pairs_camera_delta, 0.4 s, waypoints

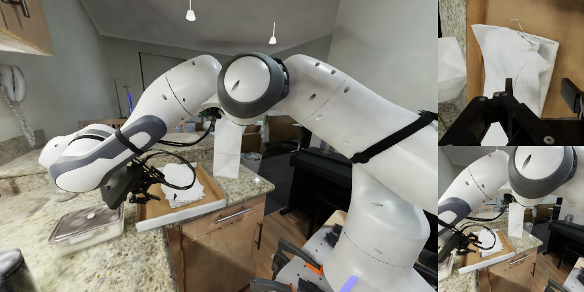R -225 181 577, 60 50 63, -53 83 -16, 60. Camera 418, 2 -96 -29

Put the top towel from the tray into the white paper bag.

position x=+9 y=+6 z=+3 rotation rx=-1.1 ry=-0.9 rz=+1.1 grip=-40
